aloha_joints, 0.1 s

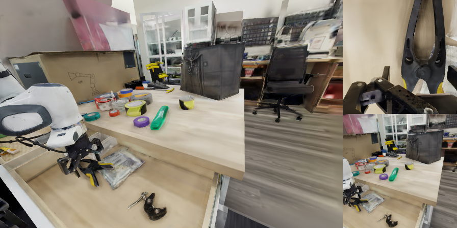R joints -5 28 -6 -143 13 169 66, 430 -115 -119, -3 -1 -100, 100 -3 -3, 83. Camera 269 -600 281, 79 42 -44, 43 -90 -7
[-0.094, 0.482, -0.111, -2.490, 0.235, 2.956, 1.157, 0.94]

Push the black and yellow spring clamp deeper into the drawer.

[-0.128, 0.502, -0.080, -2.481, 0.249, 2.986, 1.130, 0.95]
